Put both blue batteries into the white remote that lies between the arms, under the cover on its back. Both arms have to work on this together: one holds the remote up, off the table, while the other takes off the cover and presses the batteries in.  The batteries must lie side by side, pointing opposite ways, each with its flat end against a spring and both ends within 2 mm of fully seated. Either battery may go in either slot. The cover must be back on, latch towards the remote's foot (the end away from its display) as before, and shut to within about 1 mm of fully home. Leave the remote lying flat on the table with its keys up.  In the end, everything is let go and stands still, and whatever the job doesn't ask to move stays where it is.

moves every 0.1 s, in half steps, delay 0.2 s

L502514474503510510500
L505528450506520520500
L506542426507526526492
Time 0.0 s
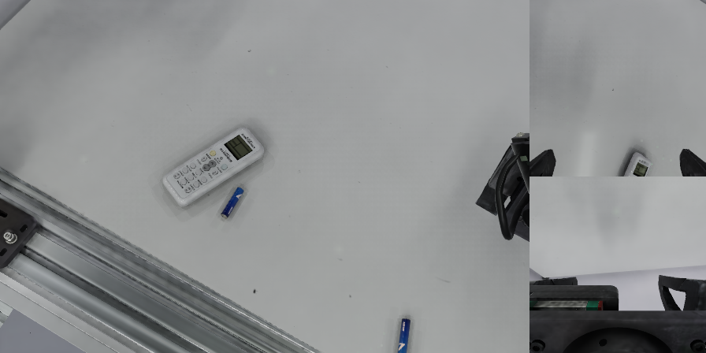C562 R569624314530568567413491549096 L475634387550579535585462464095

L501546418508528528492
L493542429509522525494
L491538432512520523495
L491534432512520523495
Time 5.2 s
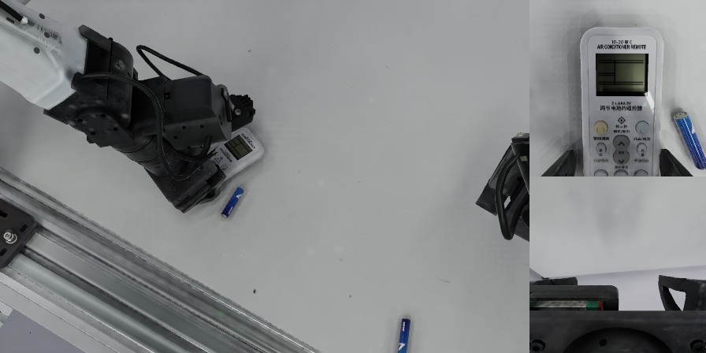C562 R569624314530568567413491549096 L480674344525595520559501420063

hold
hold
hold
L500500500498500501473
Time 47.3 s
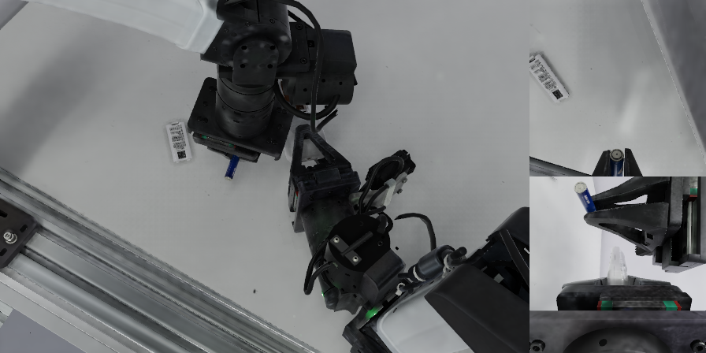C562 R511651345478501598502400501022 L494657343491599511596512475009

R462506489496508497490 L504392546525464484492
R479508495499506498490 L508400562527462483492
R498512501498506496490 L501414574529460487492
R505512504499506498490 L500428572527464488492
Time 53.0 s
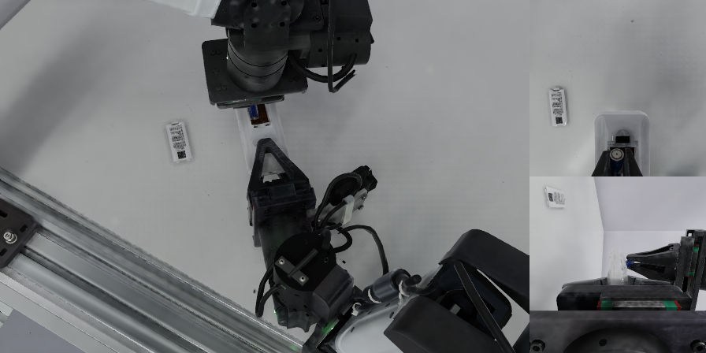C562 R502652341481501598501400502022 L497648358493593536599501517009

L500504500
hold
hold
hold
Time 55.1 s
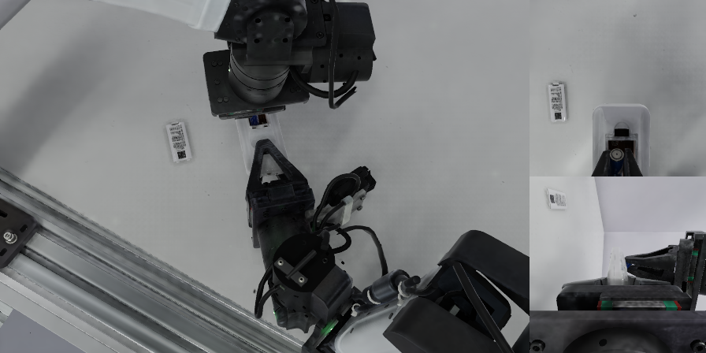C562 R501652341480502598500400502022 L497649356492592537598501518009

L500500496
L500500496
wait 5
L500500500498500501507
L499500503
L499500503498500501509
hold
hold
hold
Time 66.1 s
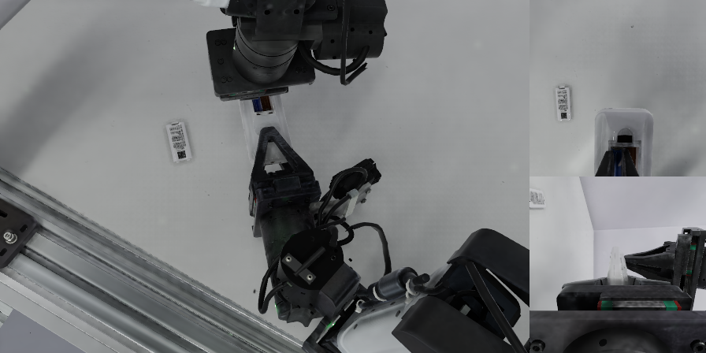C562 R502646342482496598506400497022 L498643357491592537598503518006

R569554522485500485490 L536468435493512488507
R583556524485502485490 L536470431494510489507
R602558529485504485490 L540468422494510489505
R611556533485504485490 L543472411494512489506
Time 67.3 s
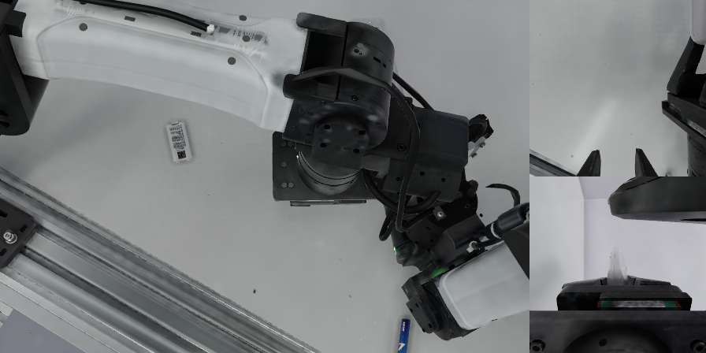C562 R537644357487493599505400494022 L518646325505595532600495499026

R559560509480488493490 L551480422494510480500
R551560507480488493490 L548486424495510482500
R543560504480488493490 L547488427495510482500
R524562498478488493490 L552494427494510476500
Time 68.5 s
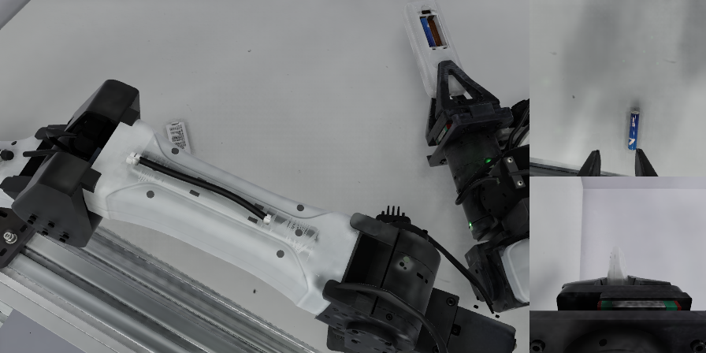C562 R554644363482493598504400494022 L534665293522594525597482482026

R504548495485500497490 L541466483498508479500
R504534498489500497490 L534466487499508480500
R503522501 L527472490500510484500
R503510501 L522478490501510486500
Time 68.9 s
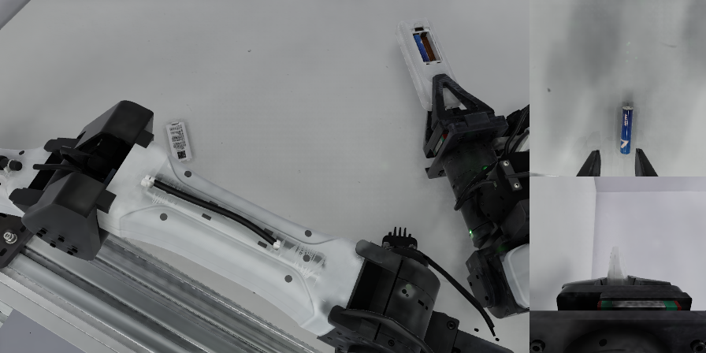C562 R553650362480500598502400501022 L537669290525594524596479481026

L522476490502510487500
R501496502 L526470489501510486500
R501494502 L526466489500508487500
R501494502 L524464489500508487500
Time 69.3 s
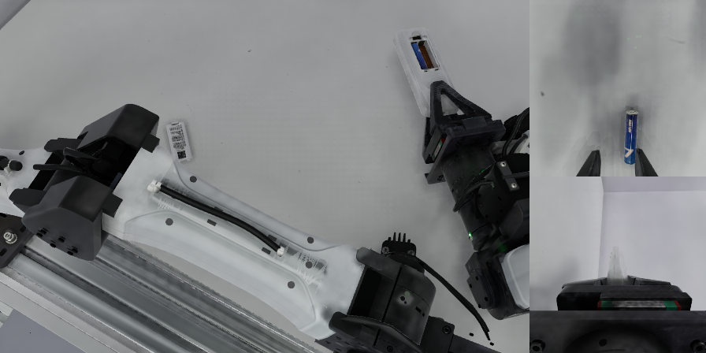C562 R553652362480503598501400504022 L537673290525594524596480479026

R501494502 L522462490500506487500
R503496501 L524458489500506487500
R501494502 L522458490500506487500
R501494502 L522456490500506487500
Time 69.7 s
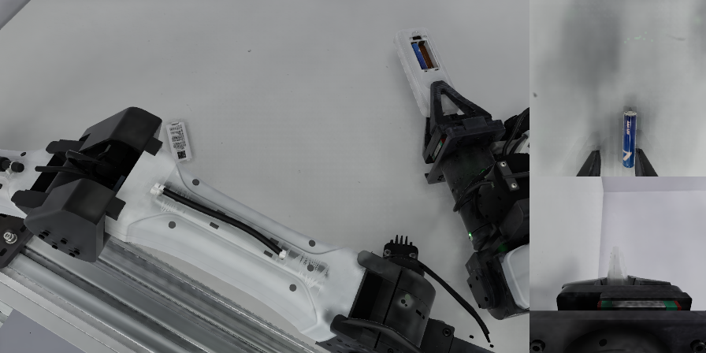C562 R554652362480503598501400504022 L538674290525594524595480478026

R500496500 L522456490500506487500
R500496500 L521458493500504487500
R500494500 L516462496501502488500
R500496500 L511472499500500491500
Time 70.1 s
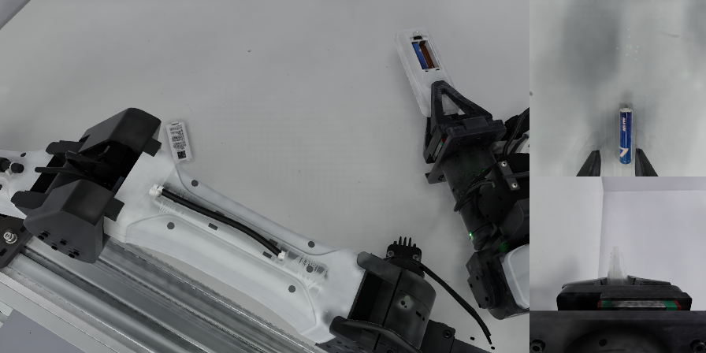C562 R554652362481503598501400504022 L538673289527593523595479476026

R500496500 L507476501499500494500
R500496500 L504476500
R500496500 L503478501
R500496500 L503480501
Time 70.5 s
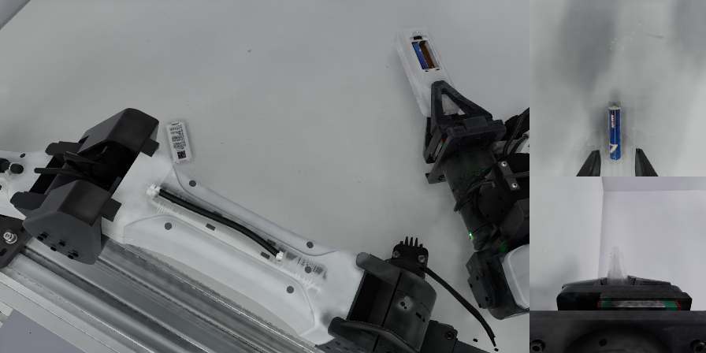C562 R554652362481503598501400504022 L540671289530593524594476475026

L498490501
L496504502
L495512503
L495516503
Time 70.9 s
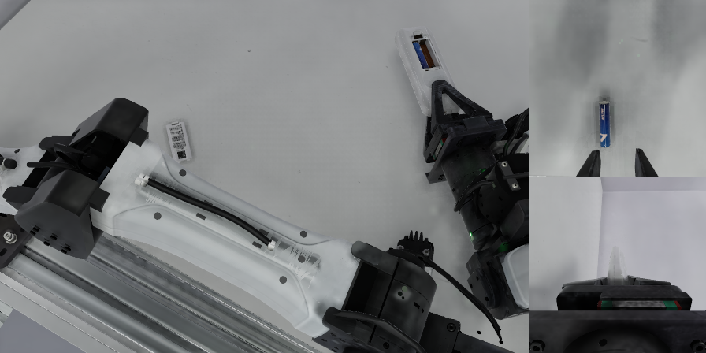C562 R554652362481503598501400503022 L541667288533592522593473475026

L495514503
L495514503
L495514503
L495514503
L495512503
L496510502
L498508501
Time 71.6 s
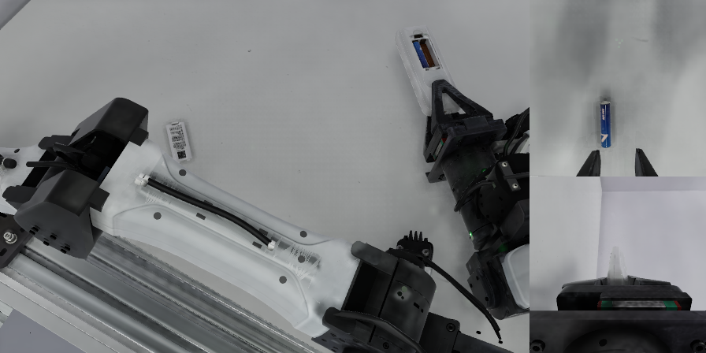C562 R554652362481502598501400503022 L541667289532592523593473475026

L500506500
L500506500
L500506500
L500506500
L500506500
L500506500
L500506500
L500506500
L500504500
L500504500
L500516500500496500500
L499524503
L499530503501494502500
L498526505501494502500
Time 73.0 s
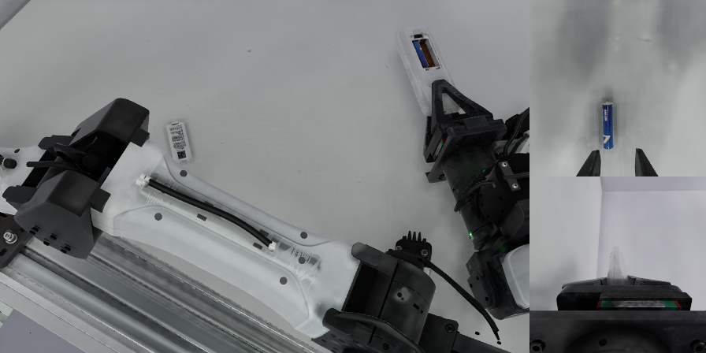C562 R554652362481502598501400503022 L540668289532592523593474475026

L501522502500494500496
L503516501498494496500
L504516500498494496500
L501516502
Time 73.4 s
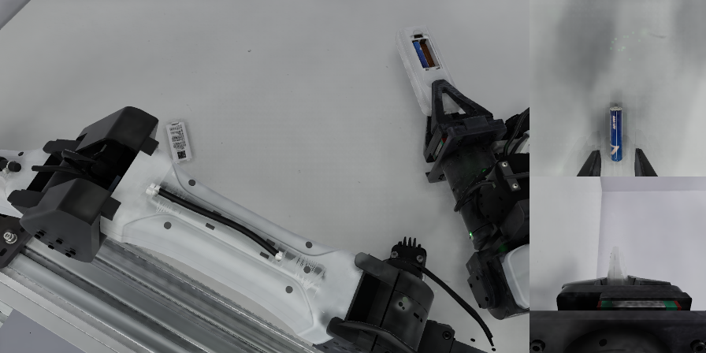C562 R554652362481502598501400503022 L540672289530592524594476475024

L503510501
L503512501
L501510502
L501508502
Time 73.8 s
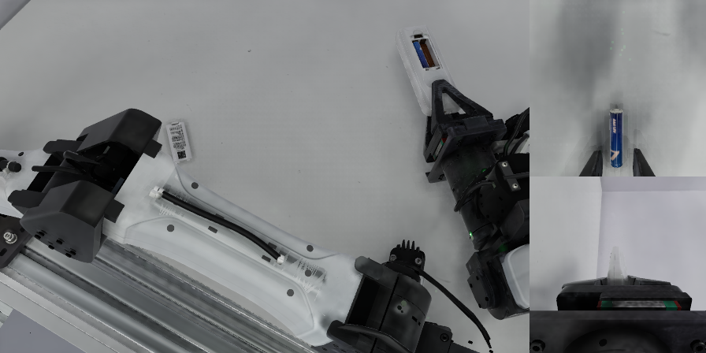C562 R554652362481502598501400503022 L540674289530592523594475476023

L501508502
L499508503
L498506501
L498506501
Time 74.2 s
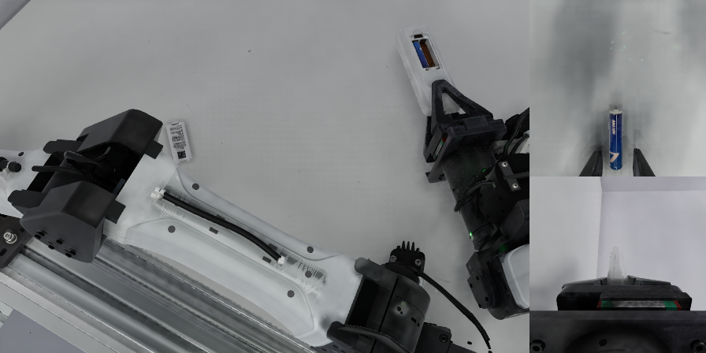C562 R554652362481502598501400503022 L540674289531592523594475476023

L498506501
L499506503
L499506503
L496506502
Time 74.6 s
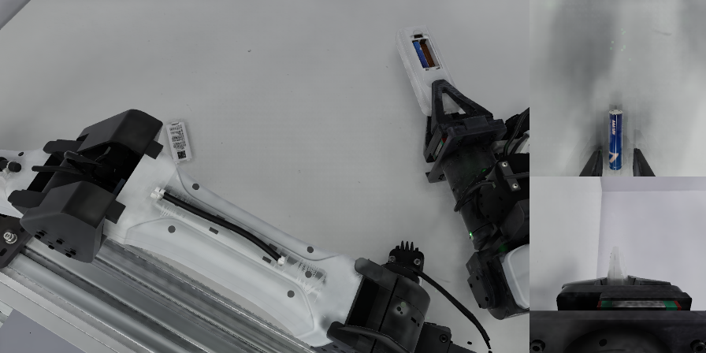C562 R554652362481502598501400503022 L540674289531592523594474477023

L496506502
L496506500
L496506500
L496506500
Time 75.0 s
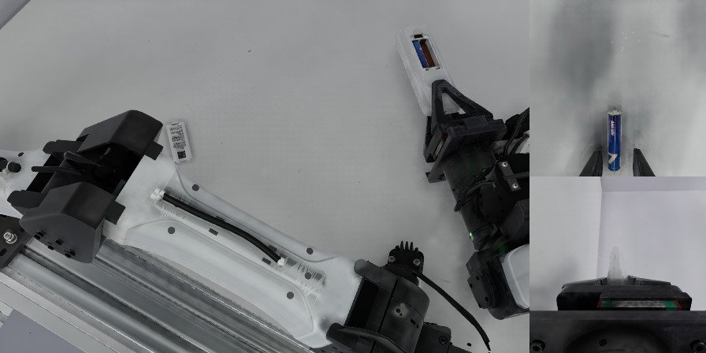C562 R554652362481502598501400503022 L541674289532592524594473478023

L496506500
L495506498499502503478
L496506500499502503478
L497502499498502501490
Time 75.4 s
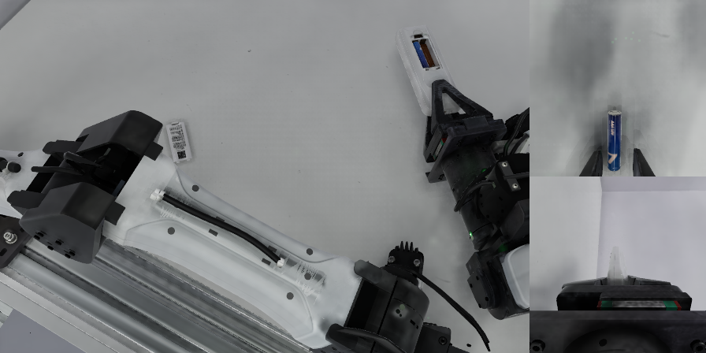C562 R554652362481502598501400503022 L541674289532592524594473478023

L496502497499502503493
L496502497499502503493
L496502497497502504493
L498502496
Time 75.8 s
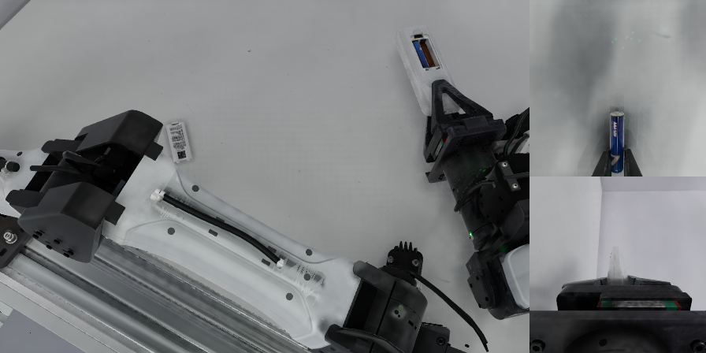C562 R554652362481502598501400503022 L540675289532591525594473478009

hold
L498502496
L498502496
hold
L487474505
L476446511
L474444511
L456434524495498503493
L445422534489494501492
L434410542486490499492
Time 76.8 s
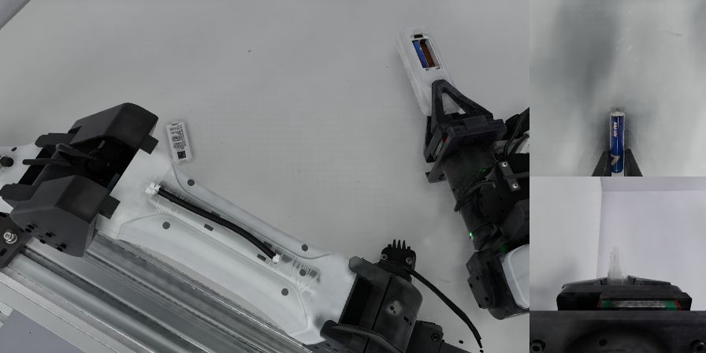C562 R554652362481502598501400503022 L537675289529593524594476477009

L461408532486490491492
R483500493 L471402527483488486492
R466500487 L469406526483486484492
R449500482 L450412534481486490492
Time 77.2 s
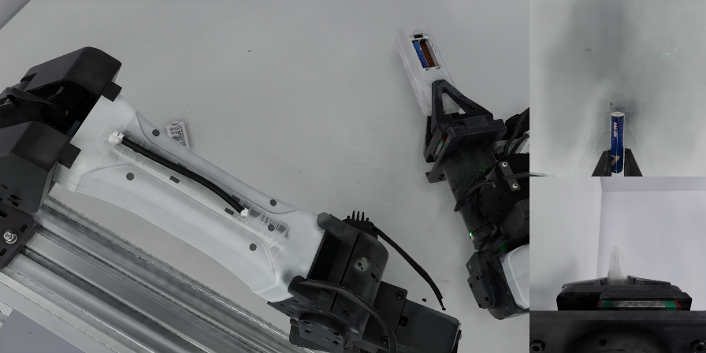C562 R554652362481502598501400503022 L525672296519596521597485480009

R453500480 L463416529484486488492
R444500476 L470412529483486486492
R445500473 L464416531484486488492
R435500467 L447422540483486493492
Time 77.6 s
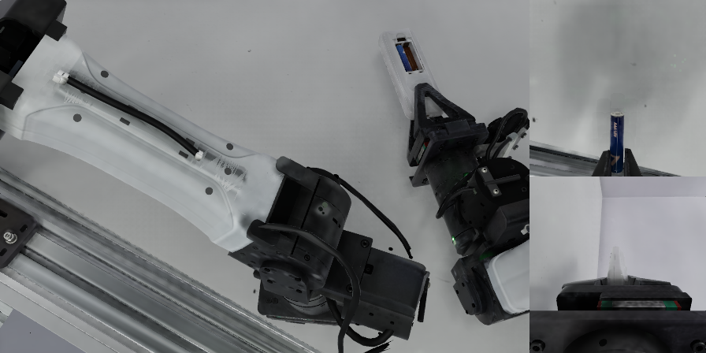C562 R547652360479503598501400503022 L516664301516598515598485487009

R444500471 L460426535486486491492
R445500470 L470422546486486491492
R448500471500506500490 L476424556486486496492
R440500469500508500490 L471426572487486500492
